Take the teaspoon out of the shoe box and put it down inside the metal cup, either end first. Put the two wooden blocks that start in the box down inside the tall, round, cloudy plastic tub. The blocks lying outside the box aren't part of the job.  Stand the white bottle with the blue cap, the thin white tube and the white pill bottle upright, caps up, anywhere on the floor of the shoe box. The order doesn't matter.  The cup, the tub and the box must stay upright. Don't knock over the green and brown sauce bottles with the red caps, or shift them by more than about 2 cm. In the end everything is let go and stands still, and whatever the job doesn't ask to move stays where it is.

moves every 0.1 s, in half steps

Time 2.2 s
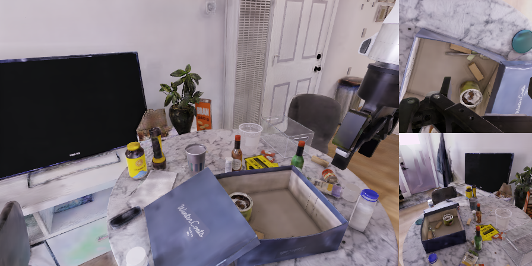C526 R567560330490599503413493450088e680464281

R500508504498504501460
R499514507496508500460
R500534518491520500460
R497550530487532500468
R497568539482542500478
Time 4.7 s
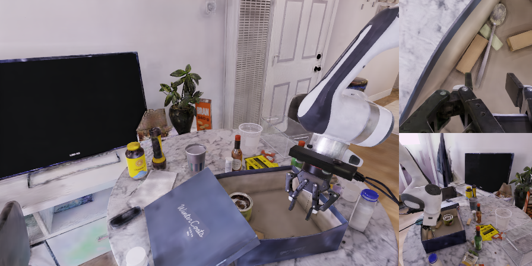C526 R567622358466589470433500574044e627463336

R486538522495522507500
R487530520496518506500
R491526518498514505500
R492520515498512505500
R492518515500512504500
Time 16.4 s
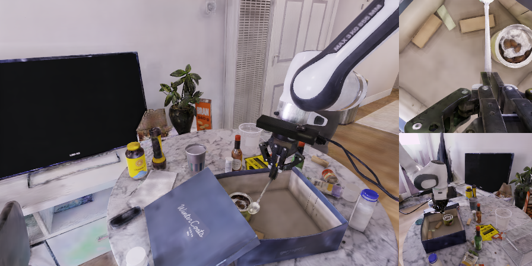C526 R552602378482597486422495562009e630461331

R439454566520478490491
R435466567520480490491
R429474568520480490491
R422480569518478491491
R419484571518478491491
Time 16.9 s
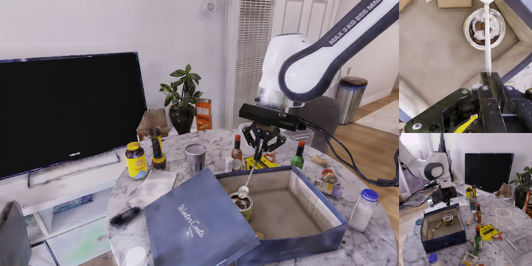C526 R543594391490599499413492549009e627462333

R416484574518478491491
R416486574519478493491
R414486575519478493491
R414486575521478492491
R413486573520478490491
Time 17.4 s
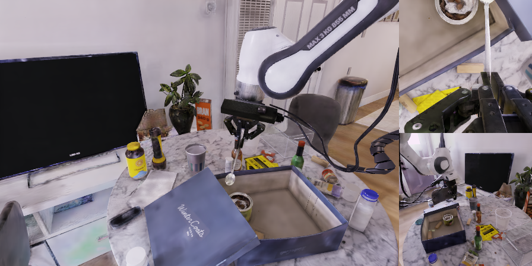C526 R531590404494599512407491534009e620467337

R413486572520478490491
R411486572519478493491
R411486572519478493491
R412486574521476492491
R412486574520474490491
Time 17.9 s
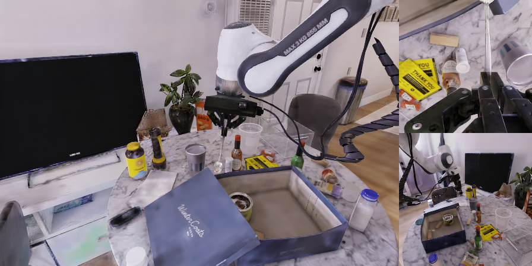C526 R519585418497597525403492521009e612474341

R411488572520474490491
R409488573520474490491
R409488573520472490491
R412488570520472490491
R430494552514478493491
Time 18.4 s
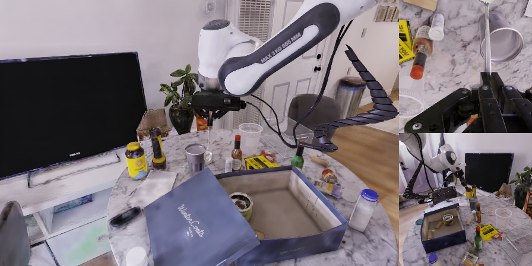C526 R507581431498592538400495507009e604482345

R435498545513482494491
R441498538511482495491
R443496534510482493491
R448498530508484494491
R452500525506486495491
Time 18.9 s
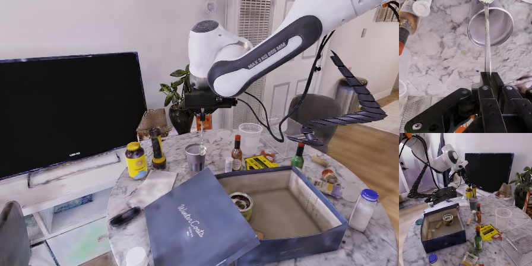C526 R501579438498590544400498499009e599488347

R457502521505488497491
R464504513504490498491
R467504510503490496491
R469504509503490496491
R467502510503488496491
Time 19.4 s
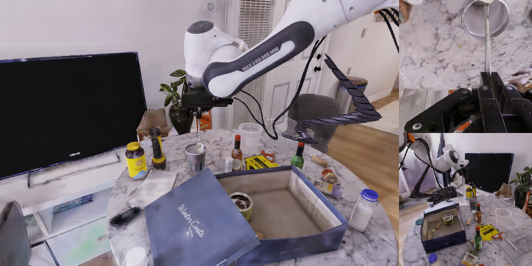C526 R498578441498588547400499496009e597492348

R467504510503488496491
R470506508503490496491
R475508503501492497491
R478508500501494497491
R479508497499494498491
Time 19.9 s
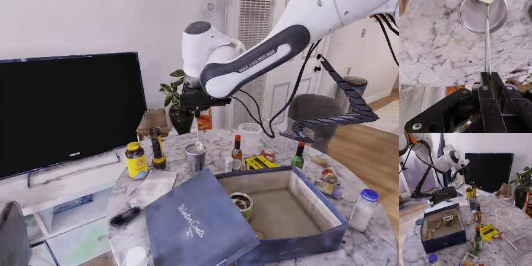C526 R496578443498588548400500495009e596494349

R479506494499494498491
R481508494499494498491
R484508494
R489506496
R493504499
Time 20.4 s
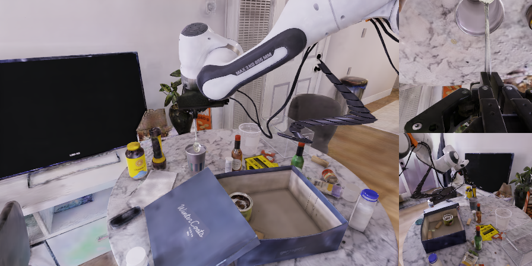C526 R494579442497587548400501492009e595496349

hold
hold
hold
hold
hold
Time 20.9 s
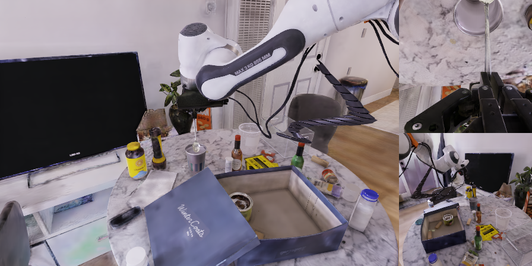C526 R493579443497588548400501492009e595496349

hold
hold
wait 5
R502496508504500500491
R503494514508500503491
R501486538521498503491
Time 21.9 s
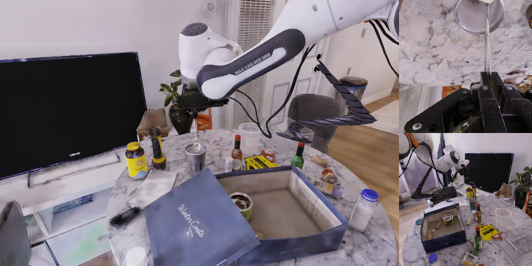C526 R494578444497587549400501492009e594497349

R498480559531498505491
R494496565538498504491
R493520563538500506491
R489554541529500506491
R487576520518498505491
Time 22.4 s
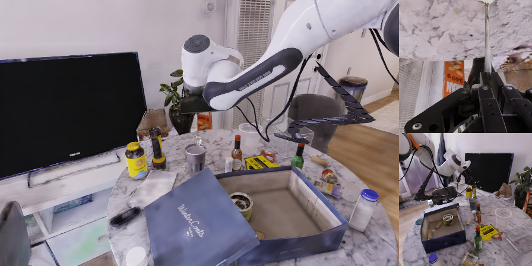C526 R495580455497577563400502493009e592500349

R487588504511498504491
R487588500509498505491
R487584500507498505491
R487582500507498505491
R485556501507496505491
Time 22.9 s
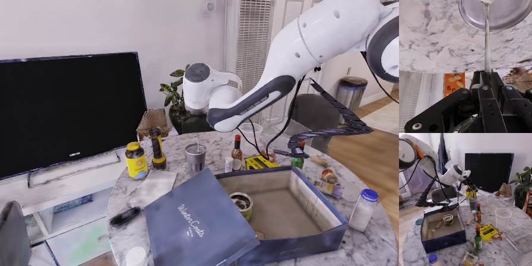C526 R496597454498577564400503493009e589507350

R483550502507496505491
R481544503507496505491
R482534504507498505491
R482534504507498505491
R480532505507498505491
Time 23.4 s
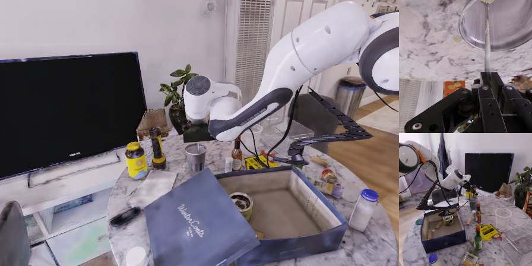C526 R496605454498577564400503493009e588512350

R479528503508496507491
R479526503508496507491
R482522504507496505491
R482520504507498505491
R482516504507498505491
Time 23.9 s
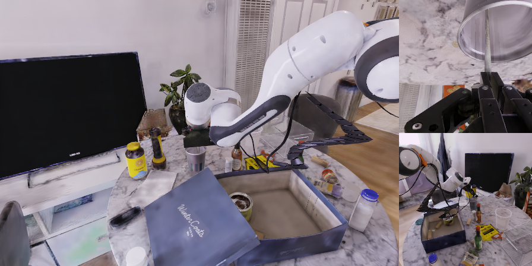C526 R496610454498577564400503493009e587515351

R481516503507496505491
R481518503507496505491
R483514502507496505491
R484510503507498505491
R484504503507498505491
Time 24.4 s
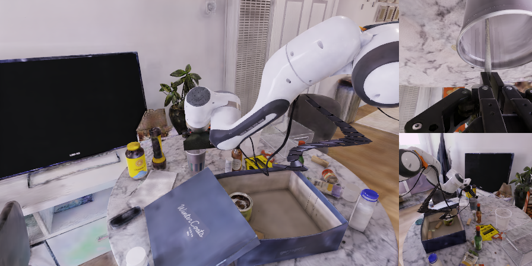C526 R496612454498577564400503493009e587517351

R483502502507496505491
R483500502507496505526
R483502502507496505526
R487504502504498505526
R492504502502498504517
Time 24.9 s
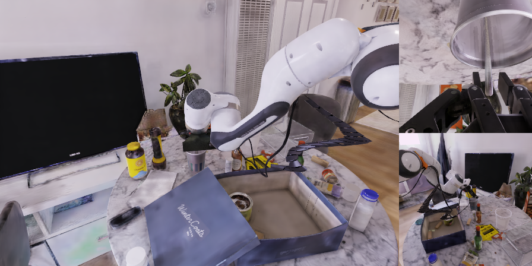C526 R494612454495575566400501492031e586517351

R496502502501500502508
hold
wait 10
R502488495
R502474490
R505438473
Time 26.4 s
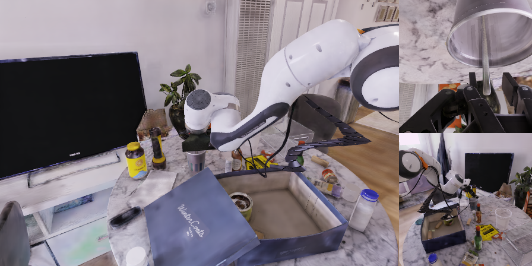C526 R493611455494574567400500492035e586517350

R508404456
R528414431489500496540
R555440411479500493540
R576472396471500490540
R588498388465498488540
